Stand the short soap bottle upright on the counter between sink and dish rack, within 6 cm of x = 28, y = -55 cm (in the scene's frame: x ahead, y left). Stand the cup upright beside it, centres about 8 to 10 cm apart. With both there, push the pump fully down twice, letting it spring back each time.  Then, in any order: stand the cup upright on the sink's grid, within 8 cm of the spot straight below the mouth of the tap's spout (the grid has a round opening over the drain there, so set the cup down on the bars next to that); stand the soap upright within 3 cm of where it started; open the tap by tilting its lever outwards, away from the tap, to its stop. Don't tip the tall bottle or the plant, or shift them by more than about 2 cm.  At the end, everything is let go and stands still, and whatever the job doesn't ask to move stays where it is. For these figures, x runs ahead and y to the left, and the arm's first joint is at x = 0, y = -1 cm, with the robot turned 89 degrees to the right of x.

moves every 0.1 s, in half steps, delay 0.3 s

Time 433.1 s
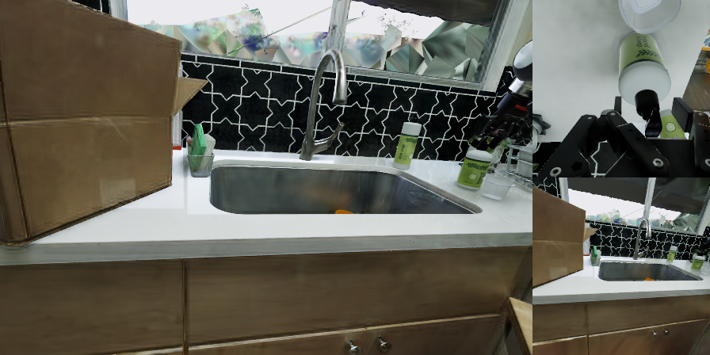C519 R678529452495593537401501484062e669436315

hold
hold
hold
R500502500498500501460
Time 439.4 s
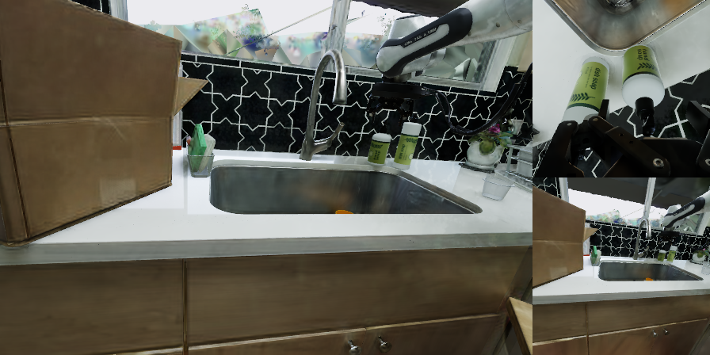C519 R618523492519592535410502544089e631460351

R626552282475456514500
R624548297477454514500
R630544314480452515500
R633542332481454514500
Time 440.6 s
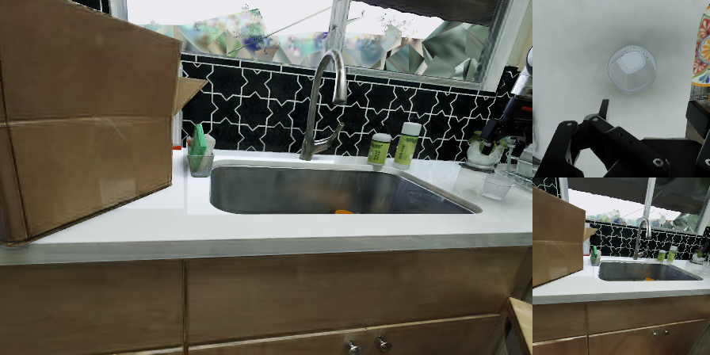C519 R680534432502599515400503494089e675436307

R497506478497494505500
R496504480497494505500
R496504480497494505500
R496504480497494505500
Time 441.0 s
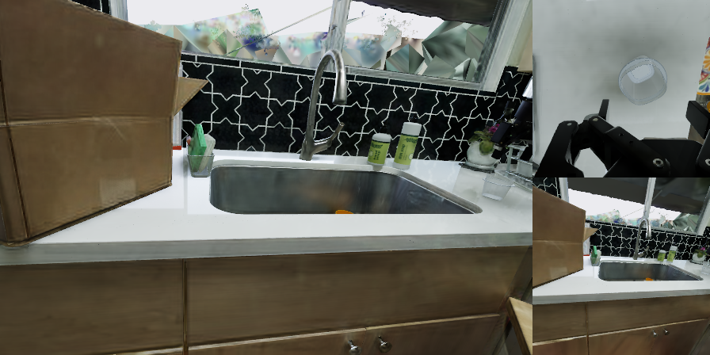C519 R682535430501599514400502491089e677436305

R496502482497496505500
R498500486497498505500
R499500490
R499500496
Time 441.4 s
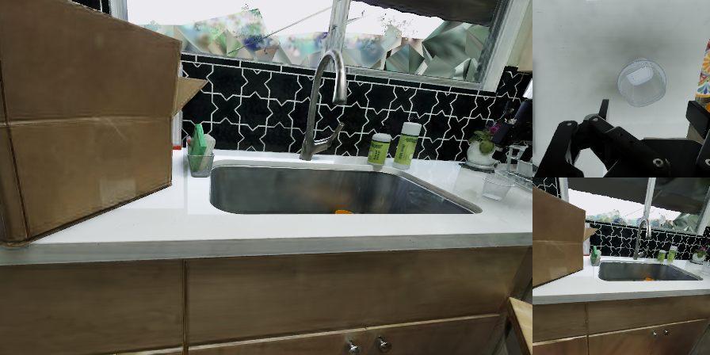C519 R681536428500599514401502489089e678437305

hold
R495500504
R495500504
R497500503
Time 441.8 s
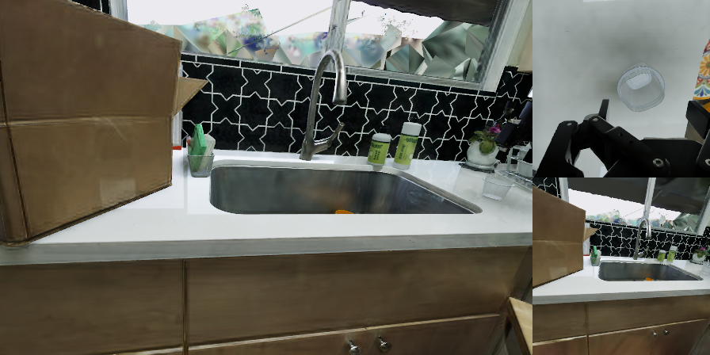C519 R682536427498599513401500488089e679437303

hold
R503500503
R503500503
hold
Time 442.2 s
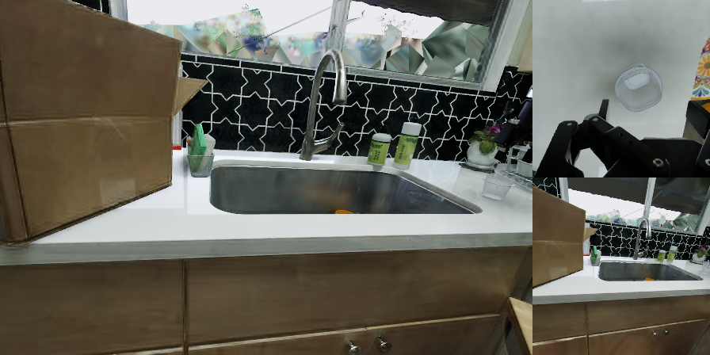C519 R681536427498599513401500488089e679437303

hold
R499500504
R499500504
R499500504
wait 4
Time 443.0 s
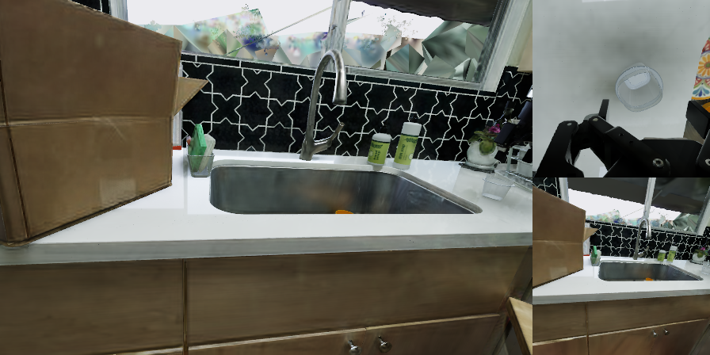C519 R681536427498599513401500488089e679437303

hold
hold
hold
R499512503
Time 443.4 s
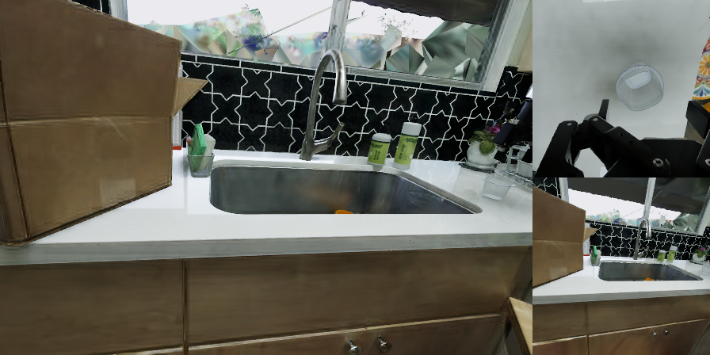C519 R681536427498599513401500488089e678437304

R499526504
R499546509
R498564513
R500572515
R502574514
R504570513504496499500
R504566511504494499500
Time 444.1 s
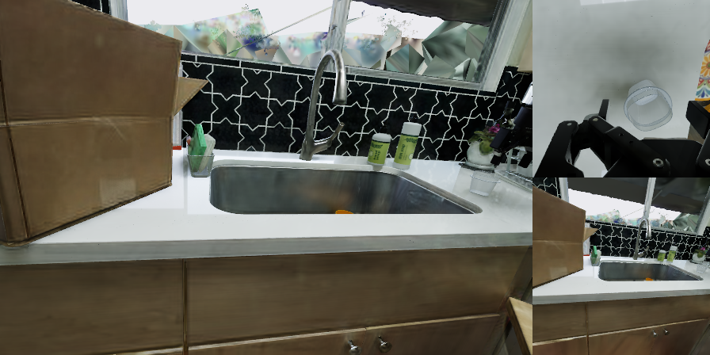C519 R681541428498599512400499490089e676437307

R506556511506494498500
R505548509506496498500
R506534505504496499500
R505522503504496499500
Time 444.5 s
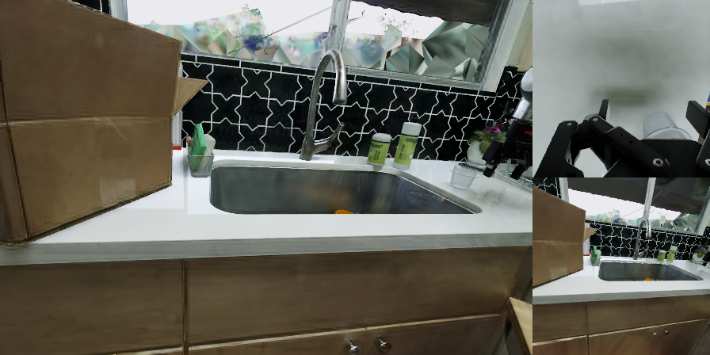C519 R680551430498599511401499490089e671437314

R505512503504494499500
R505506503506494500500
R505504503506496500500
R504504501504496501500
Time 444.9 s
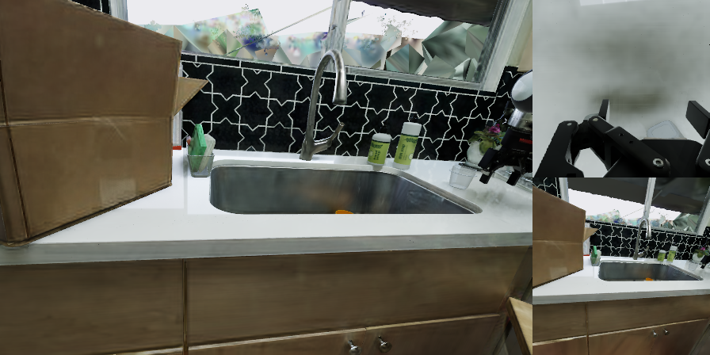C519 R680555430499599511400500490089e668437317

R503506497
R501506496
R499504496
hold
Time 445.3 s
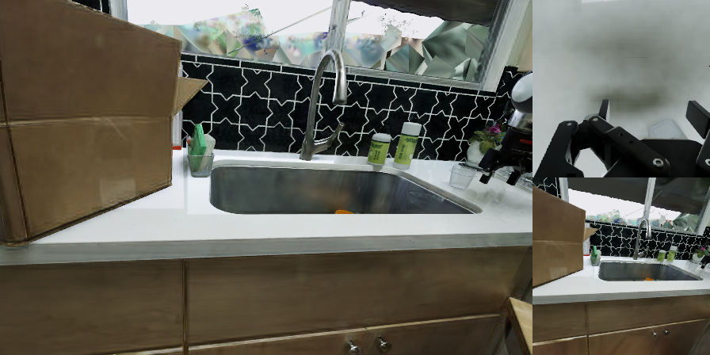C519 R681555431499599512401500489089e668437317

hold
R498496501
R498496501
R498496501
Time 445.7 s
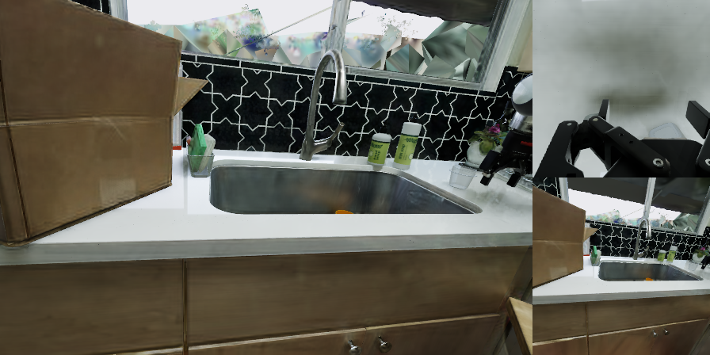C519 R681556430499599513401501488089e668437317

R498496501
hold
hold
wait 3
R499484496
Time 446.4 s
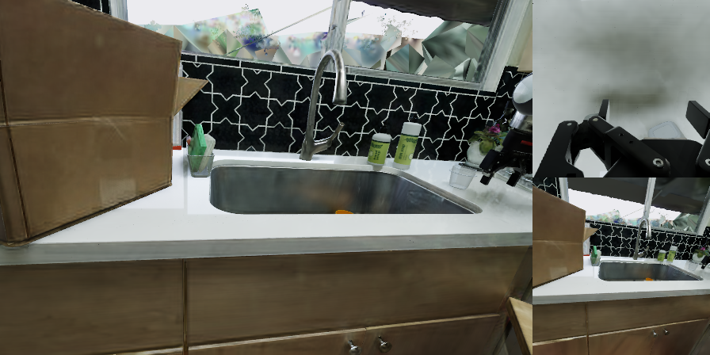C519 R681555431498599513401500488089e669437316

R500466494
R498430494
R496398493
R478398522
R463408549
R455438569499504496500
R446464582496504493500
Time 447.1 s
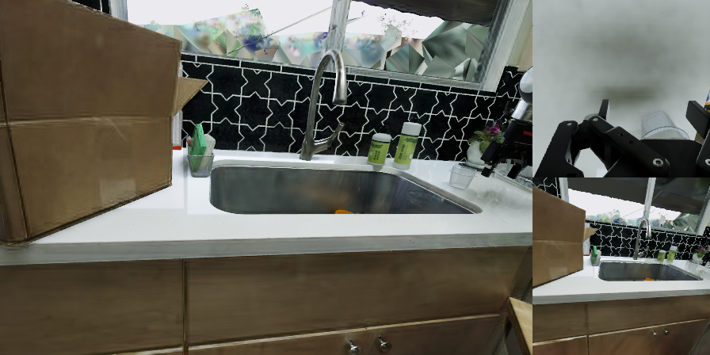C519 R678545432496599514401498486089e672436313

R454488573493504492500
R469500560493504490500
R489508539493502490500
R501508523493502490500
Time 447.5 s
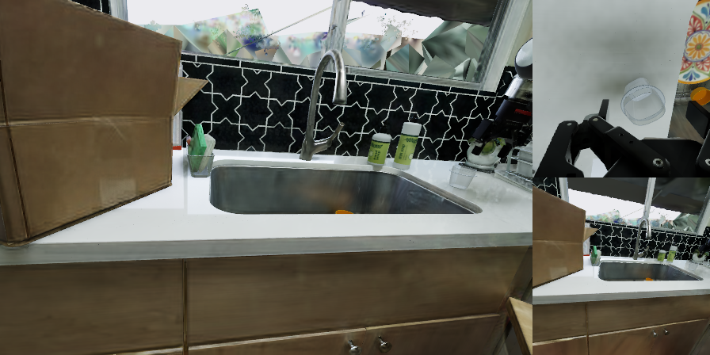C519 R670535440493598516401496487089e670437314

R508506512494502494500
R508502506494502495500
R508502504494500495500
R507502502494500495500
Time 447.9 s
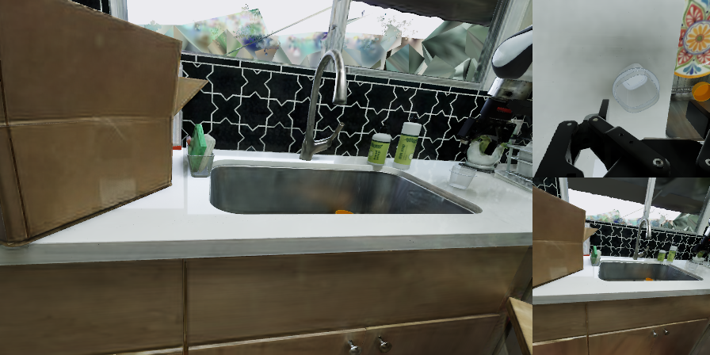C519 R668536445496599515401498488089e663437320

R508504504
R508504504
R506504505
R504502501
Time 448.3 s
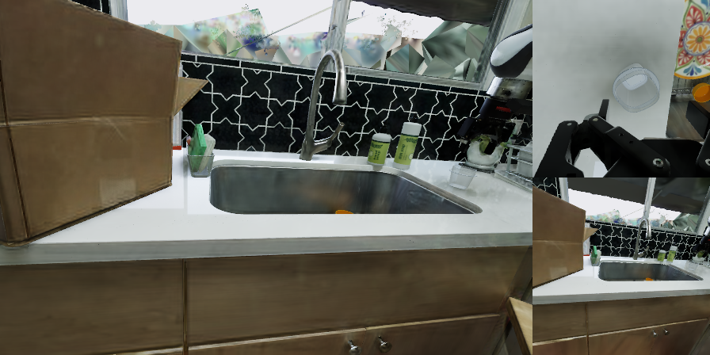C519 R668535445497599514401499488089e662437321

hold
hold
hold
R497498499
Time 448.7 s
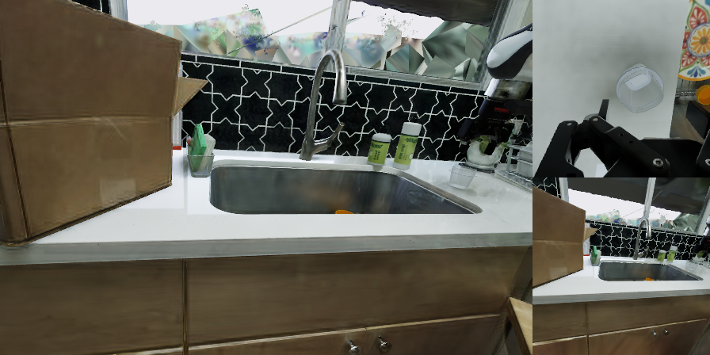C519 R669536446499599513401500488089e661438322

R495498497
R495498497
R495498497
hold
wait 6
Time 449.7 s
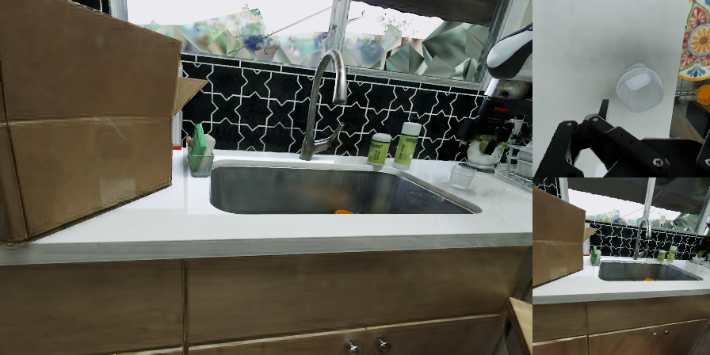C519 R668536446499599513401500488089e661438322

hold
R501516502
R500530506
R499548515
R502564525
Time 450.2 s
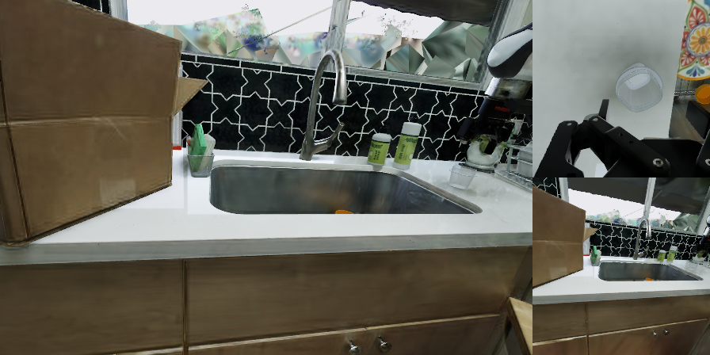C519 R668536446498599513401500488089e661438322

R505574530
R510576531505500494500
R511574528504500492500
R511570528504500492500
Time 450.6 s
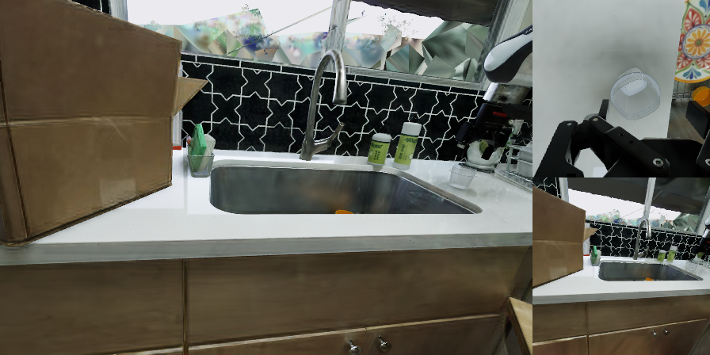C519 R667542445495599511401497488089e659439325

R510558526505500494500
R512548524505500494500
R513532521505500494500
R512520517505500496500
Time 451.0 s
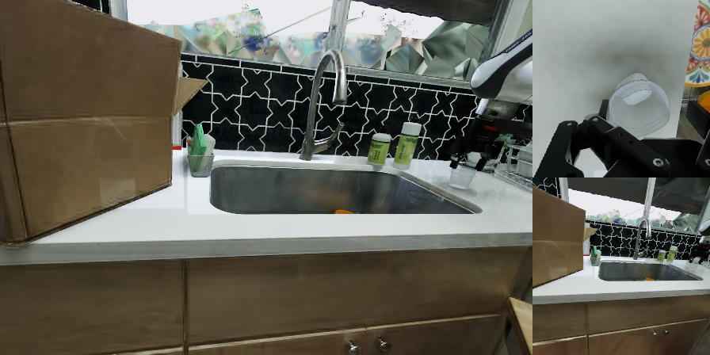C519 R666551447496599511401498488089e654441330

R506518513
R504518513
R504518511
R504518511
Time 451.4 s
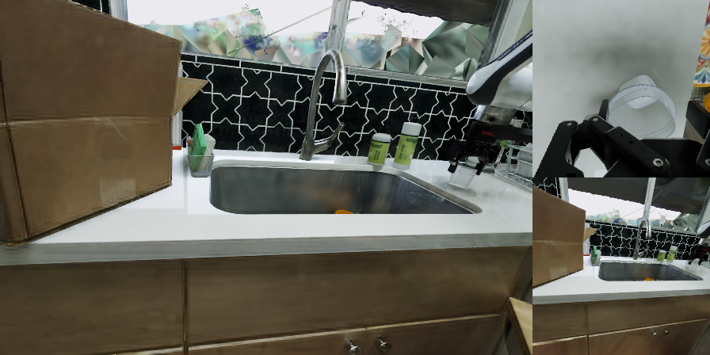C519 R667553448497599512401498489089e652442332

R505516509
R504514505
R506504506
R504494505
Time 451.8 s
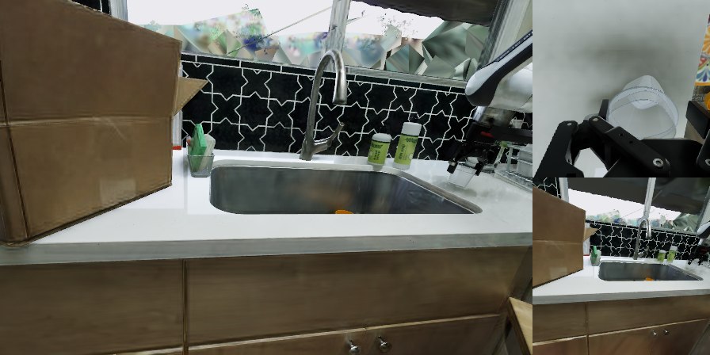C519 R667555449497599513401499488089e651442333

R503488503
R501486502
R501486502
R498488501
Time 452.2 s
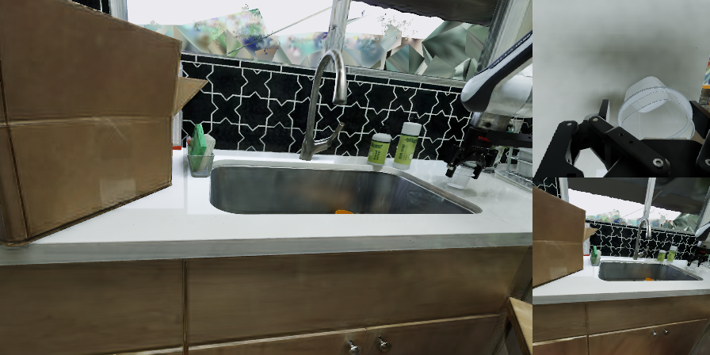C519 R668557449499599513401500488089e650443334

R497492499
R499496496
R498498494
R500500494
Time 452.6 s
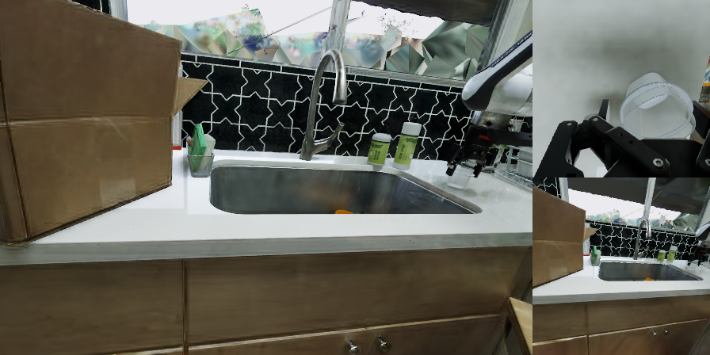C519 R668556450498599514401500488089e650443334

R500502494
R500502494
R500502494
R501502496
hold
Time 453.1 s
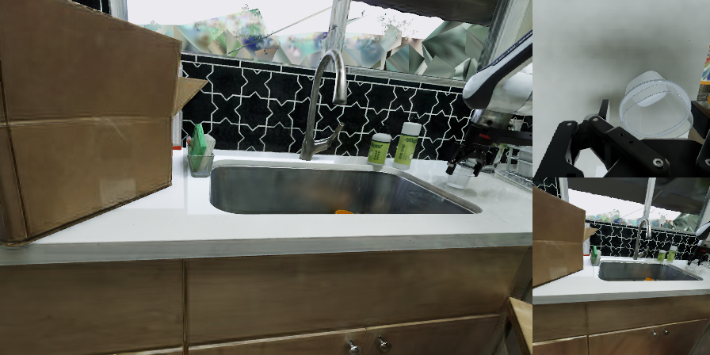C519 R668555450498599514401500488089e651442334

hold
hold
R496500499499500498460
R490500501499500498460
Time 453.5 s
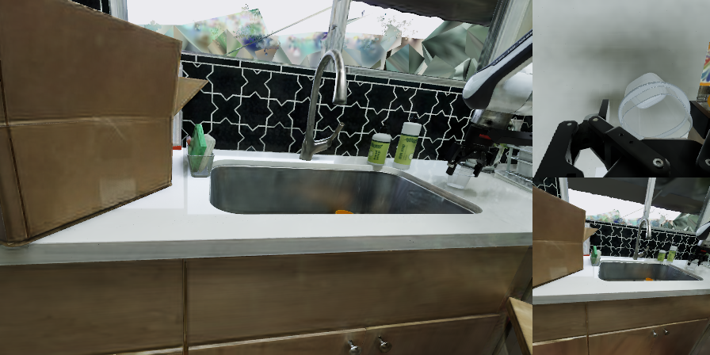C519 R668555450498599513401499488089e651442334

R490500501499500498460
R490500503499500498460
R490500503499500498460
R492500502499500498460
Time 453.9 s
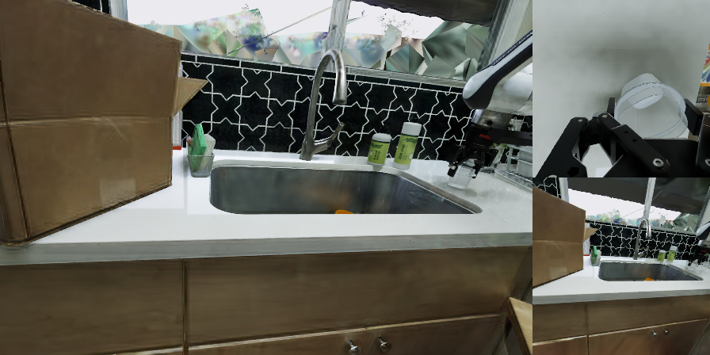C519 R668555450498599513401499488075e651442334

R490486501499498498490
R489472499
R477442495500494500490
R467416487500490500490
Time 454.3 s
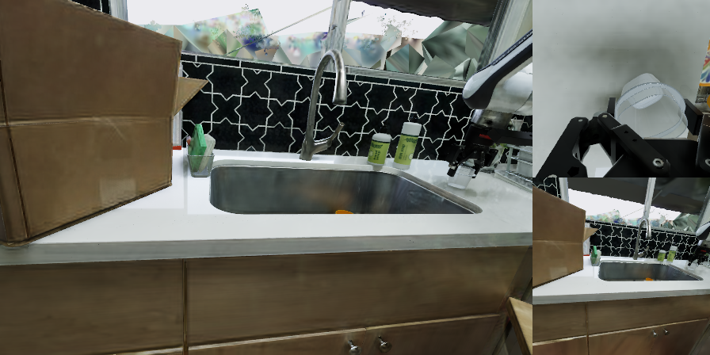C519 R668555449498599513401500488075e651442333

R429420474503488501490
R397436461503488503490
R357462447501486504490
R332486434501484504490
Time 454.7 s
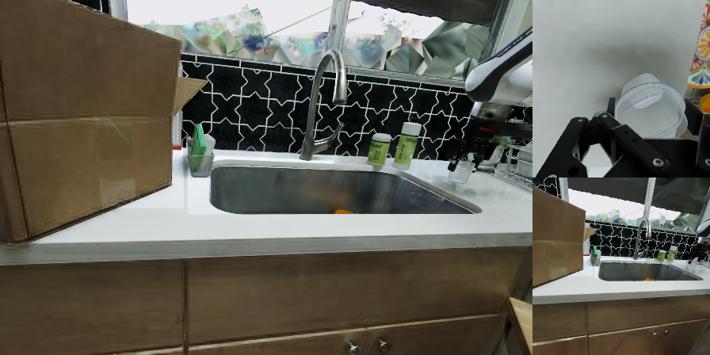C519 R664547448499599512402501481075e654440329

R320498427501482502490
R317502426501482502490
R320500429503484501490
R323500432503484501490
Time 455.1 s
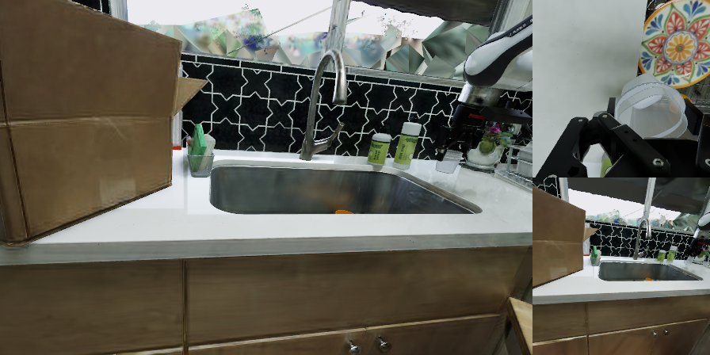C519 R645542442497599512404500473075e658438322

R326500434503484501490
R326500435503484501490
R328504439503484501490
R329508443503484501490
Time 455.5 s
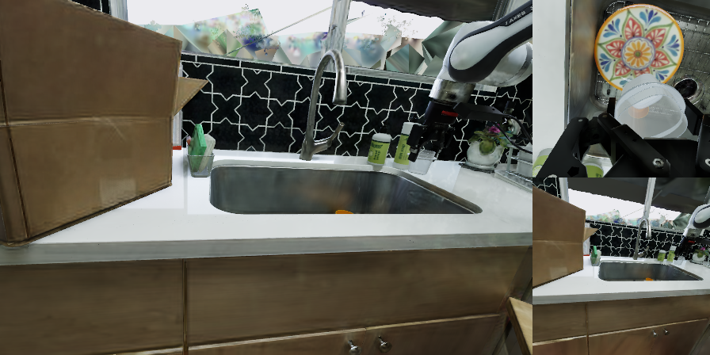C519 R617542431495599511407500462075e658437318

R332536459502486499490
R335562475502488499490
R353612505502494499490
R372650528502498499490
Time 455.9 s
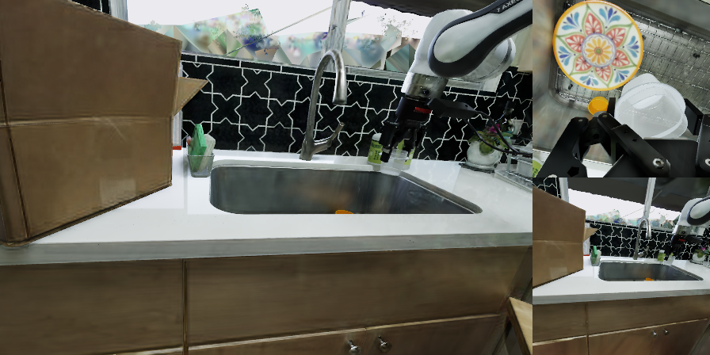C519 R591541419493599511413499452075e654437317

R401682550
R419698563
R434694569
R442686569
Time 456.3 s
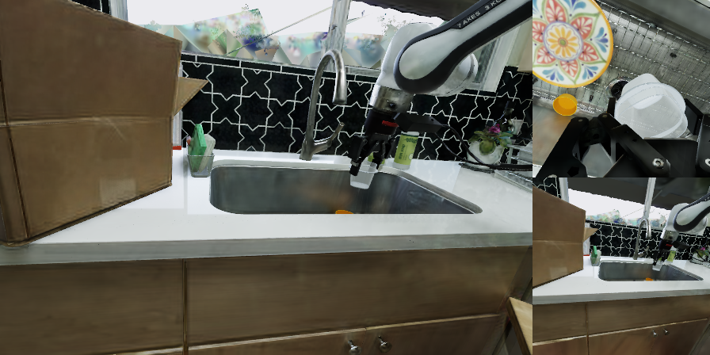C519 R569557415492599510415499447075e638442322

R452662561
R458644553
R470626543
R475614535
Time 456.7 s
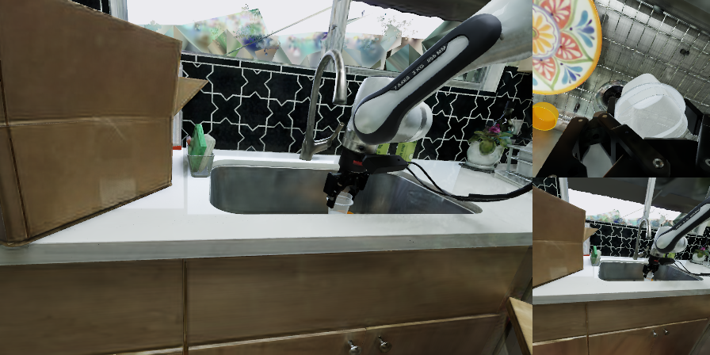C519 R562582421494599510415500447075e621453332

R483598526
R486588521
R489572518
R490562516
